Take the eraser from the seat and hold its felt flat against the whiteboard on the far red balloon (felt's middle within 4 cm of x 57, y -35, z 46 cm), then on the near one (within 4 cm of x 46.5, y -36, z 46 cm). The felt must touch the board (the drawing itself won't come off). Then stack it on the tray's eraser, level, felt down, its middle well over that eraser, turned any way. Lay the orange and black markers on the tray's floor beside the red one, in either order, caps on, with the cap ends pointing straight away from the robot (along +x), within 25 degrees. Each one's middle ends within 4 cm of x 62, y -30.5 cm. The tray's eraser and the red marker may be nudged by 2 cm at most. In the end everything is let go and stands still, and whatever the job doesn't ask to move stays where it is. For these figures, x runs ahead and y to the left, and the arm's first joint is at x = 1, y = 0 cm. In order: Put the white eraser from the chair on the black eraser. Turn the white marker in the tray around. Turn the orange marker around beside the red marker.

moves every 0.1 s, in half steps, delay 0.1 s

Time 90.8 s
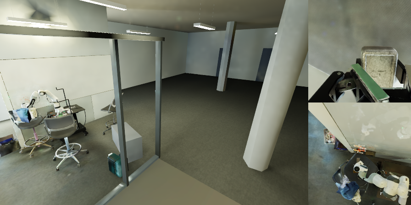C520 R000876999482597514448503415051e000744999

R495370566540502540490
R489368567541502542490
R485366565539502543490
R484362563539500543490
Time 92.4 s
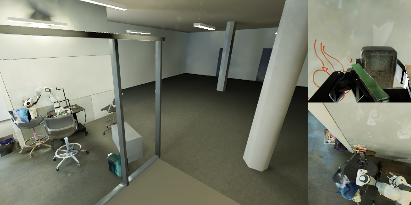C520 R000809999424523560445527421051e000728999

R450380568521496534490
R443404567511496524490
R441424564502498517490
R454442545499498512490
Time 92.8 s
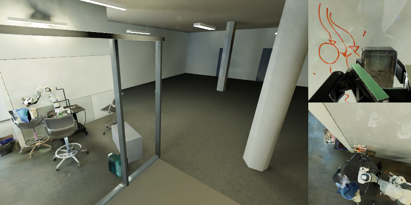C520 R000794999421503561442529424051e000727999

R456454537498496508490
R458462527497496506490
R463464520497496506490
R464466517497496506490
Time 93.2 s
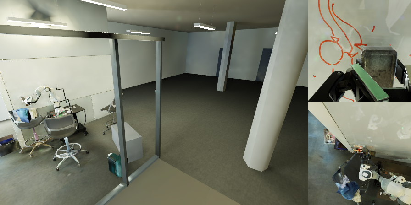C520 R000793999421503561442529424051e000726999

R465464515497496506490
R465464512497496506490
R470464507498496508490
R472466506498496508490
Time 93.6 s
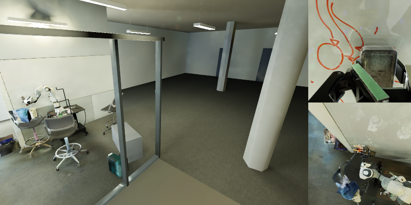C520 R000792999421503561442529423051e000726999

R471466504498498508490
R469466505498498508490
R467466506498498508490
R467466506499498507490
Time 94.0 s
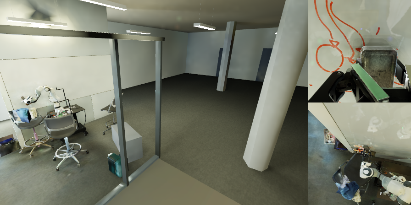C520 R000792999421504561442528423051e000726999

R471468502500496509490
R474466498500496509490
R474466498500496509490
R475468500500498509490
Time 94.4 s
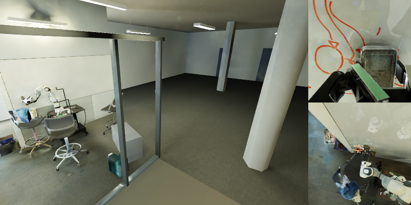C520 R000792999421504561443528423050e000726999

R475468500500498509490
R477468499500498509490
R477468499500498509490
R477468499500498509490
R477468499500498509490
R478468501500498509490
R478468501500498509490
R478468501500498509490
R504480500500498509490
R533492498500498509490
R548498497500498509490
R566494521499500507490
R574484544499500507490
